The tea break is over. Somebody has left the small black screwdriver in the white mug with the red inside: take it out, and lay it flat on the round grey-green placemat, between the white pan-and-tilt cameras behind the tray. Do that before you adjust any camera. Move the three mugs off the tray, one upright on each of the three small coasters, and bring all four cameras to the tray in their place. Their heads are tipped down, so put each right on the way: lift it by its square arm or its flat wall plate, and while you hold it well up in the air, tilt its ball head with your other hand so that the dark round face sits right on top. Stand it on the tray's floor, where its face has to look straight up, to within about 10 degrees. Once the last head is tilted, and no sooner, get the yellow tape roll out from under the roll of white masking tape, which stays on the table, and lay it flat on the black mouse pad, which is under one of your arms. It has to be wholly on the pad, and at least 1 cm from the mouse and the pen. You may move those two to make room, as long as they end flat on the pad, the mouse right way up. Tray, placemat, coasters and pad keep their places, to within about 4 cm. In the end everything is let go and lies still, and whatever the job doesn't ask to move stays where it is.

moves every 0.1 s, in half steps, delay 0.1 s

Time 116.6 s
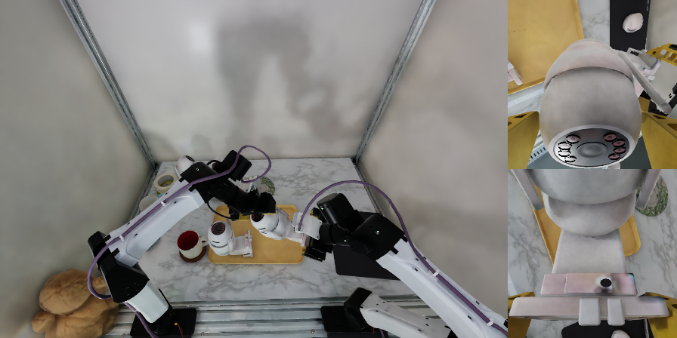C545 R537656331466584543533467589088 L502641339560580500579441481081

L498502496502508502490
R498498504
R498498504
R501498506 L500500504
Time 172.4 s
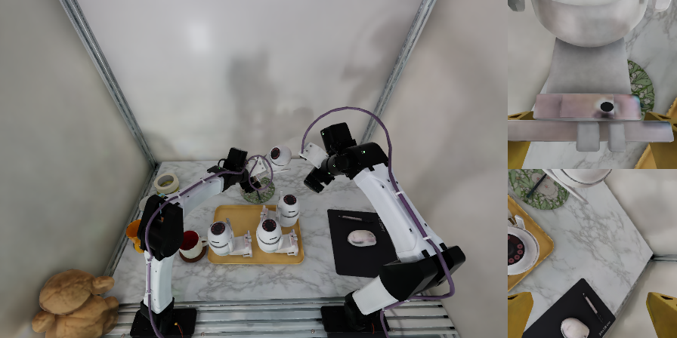C545 R551630376497580560563455563093 L496667408542567562542546422088

R484500520493478477500 L566432495524538499490
R486504516493480477500 L559436491522536498490
R487504513494482479500 L555438492520534498490
R484502518496482478500 L556438494520532498490
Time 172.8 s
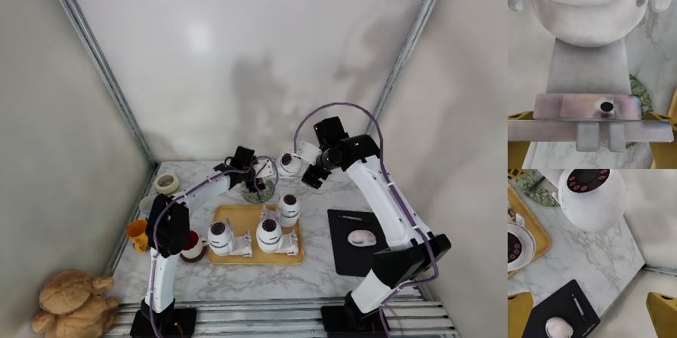C545 R548629379498581559551450570093 L504667407547567558523554419088

R488506515494486483500 L552436494517528494490
R489508511494486485500 L547438489515526492490
R491508511494488487500 L543438491515524490490
R491506511494488487500 L543438491515522490490
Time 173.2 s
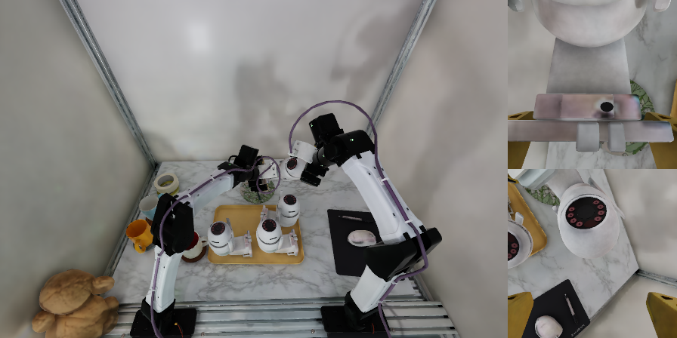C545 R547628381499581558543448574093 L508667407549568555511558419088

R489506513496488486500 L545438491515522488490
R487508513496488486500 L545440491515522488490
R487510513494490487500 L545440489513522489490
R491508511495492489500 L539438492511518487490
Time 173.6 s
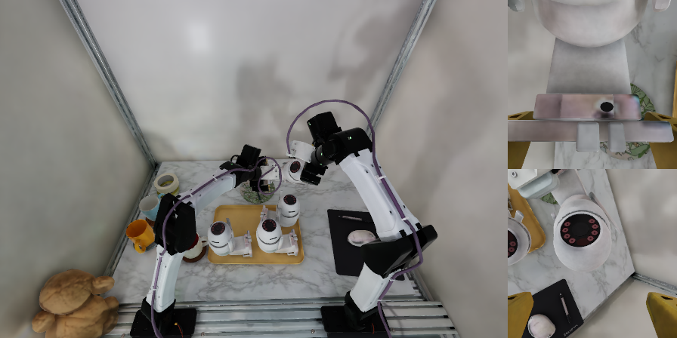C545 R546628382499582558536446576093 L511667406551568553503560420088

R495510509495496491500 L534438494510514485490
R496512504495498492500 L528440495508510483490
R496510504497498494500 L526440495508510483490
R495510507497498494500 L526440495508508481490
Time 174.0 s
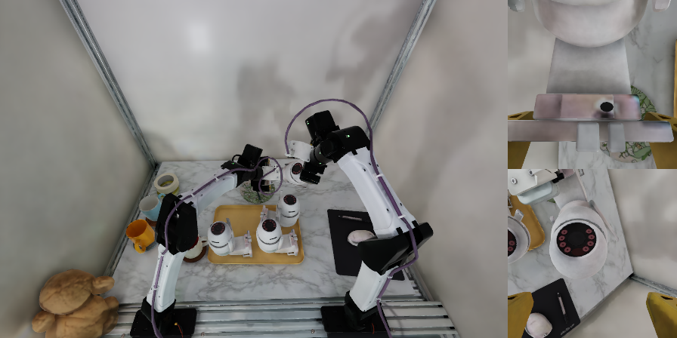C545 R545628383499582557534446577093 L512666406552568552499561421088

R497508506 L526440495508508481490
R498508504 L524442497508506483490
L520444500508504485490
L514450502509502487490
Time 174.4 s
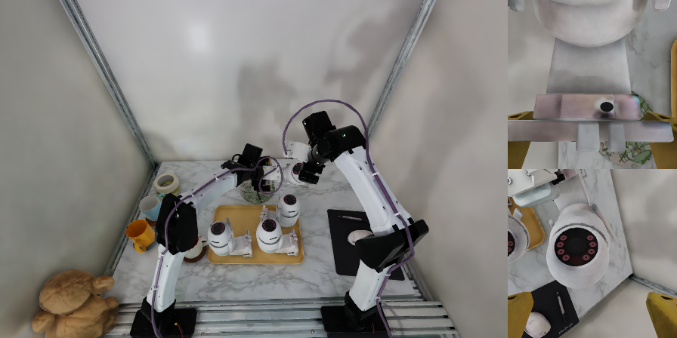C545 R544629384501583556532446578093 L514666405554567550498561420088

L506462503507500489490
L500472502503498494490
L496478500
L494482499
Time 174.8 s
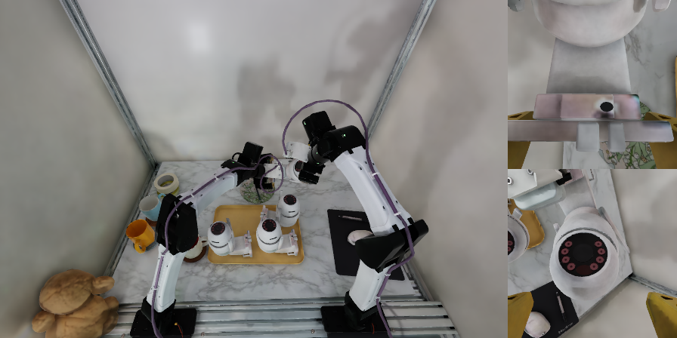C545 R545629384501583556532446578093 L516662405559563551500562422088

L494482501
L494482501
L494482499
L494484499
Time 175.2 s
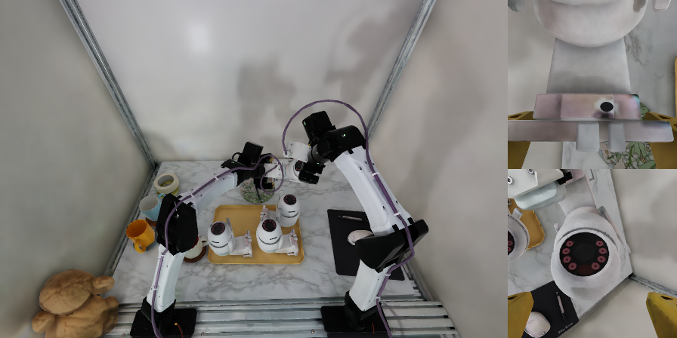C545 R545629384501583556532446578093 L516661405559563551501562422088

L494488501
L496496500
L498506502
L498512502
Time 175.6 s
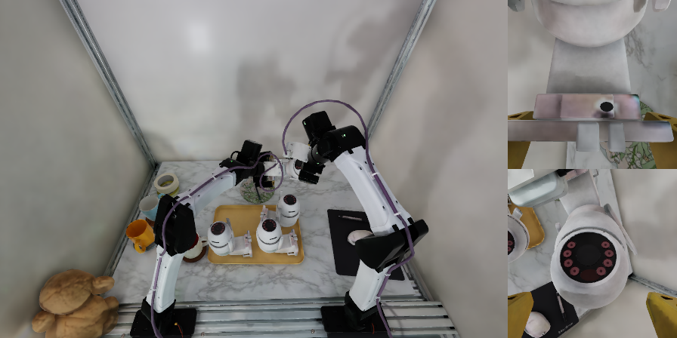C545 R545629384501583556532446578093 L516658405559561552501564423088

L498510502
L498510502
R500496500 L498510500
R500496500 L498512500
R500496500 L498512500
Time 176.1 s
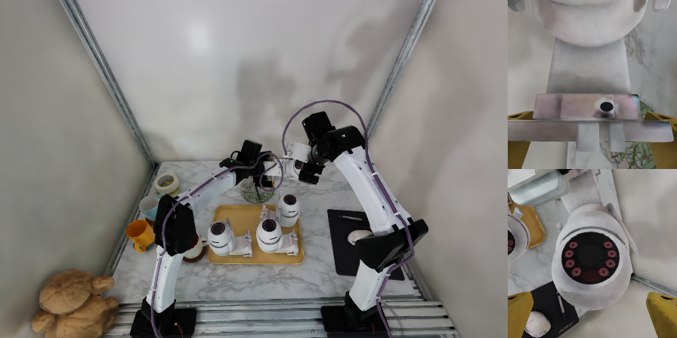C545 R545630383501583556532447578093 L516658405559561552502564423088

R500496500 L498512500
R498506504 L498512500
R497516510502502500500 L498512500
R497516510 L500512500
R496510517 L500512500
R496498523510502501500 L500512500
R498498522510502503500 L498510502
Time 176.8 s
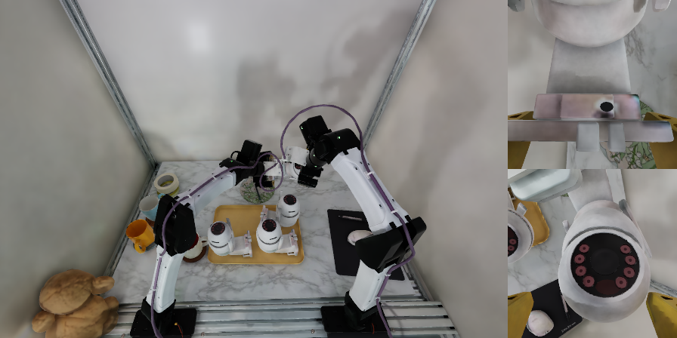C545 R544634384502585553531449580093 L516658405559562552501564423088

R498500522508502503500 L500508502
R500502522508500501500 L500508500
R500504522508500501500 L502506500
R502504522506502501500 L502506502
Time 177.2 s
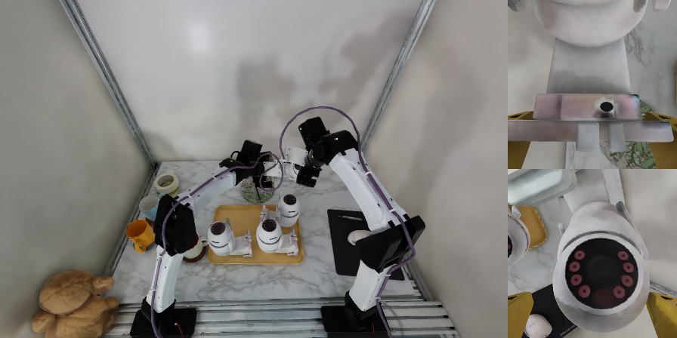C545 R544636385502584554531448580093 L515659405558562552501563423088

R502500518506502503500 L504504502
R504498514506502503500 L504502502
R504496514506502503500 L504504502
R503496510 L504502502
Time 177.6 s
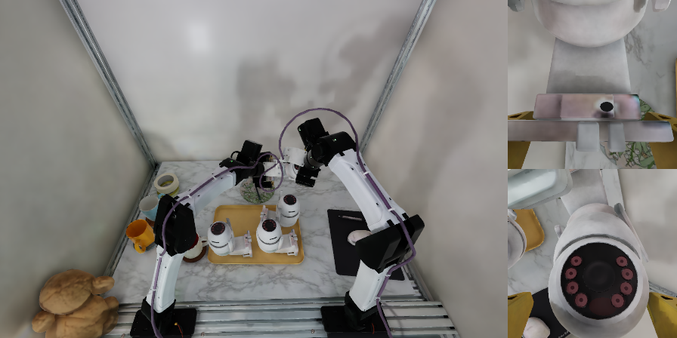C545 R544637386502584555531447579093 L515659405558563552501563422088

R503494508 L504502502
R503494508 L504502502
R503494508 L504502502
R501492506 L504502502
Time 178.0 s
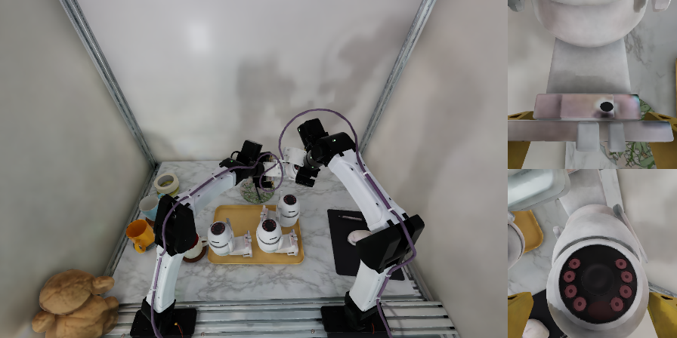C545 R544637387502583555531447579093 L515659405558563552501563422088

R502494504 L504504502
R502494502 L502504502
R502494502 L502506500
L502508500
